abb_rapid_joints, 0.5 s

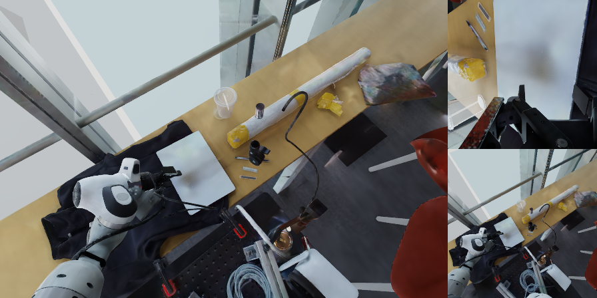R joints 61 82 -52 -99 25 136 12, 578 -37 58, -6 -70 -71, 2 71 -71, 65. Camera 231 -21 967, 34 -24 -91, -57 -82 0
MoveAbsJ [61.3,81.6,-52.5,-99.5,25.2,136.2,12.4], vmax, fine, tool0;
g_MoveTo 65.2;

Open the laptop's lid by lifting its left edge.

MoveAbsJ [59.1,82.9,-51.2,-96.5,23.5,137.9,14.4], vmax, fine, tool0;
g_MoveTo 64.6;
